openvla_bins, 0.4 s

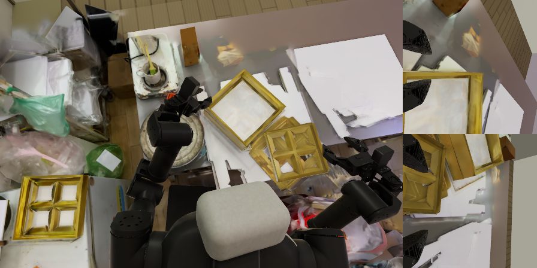R 527 24 924, -27 -61 75, 95 -30 9, 92. L 18 -165 956, 54 -39 75, 72 68 -16, 41. Camera 1102, 0 -23 -97

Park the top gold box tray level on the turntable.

128 128 128 128 128 128 255 137 127 129 126 128 131 111
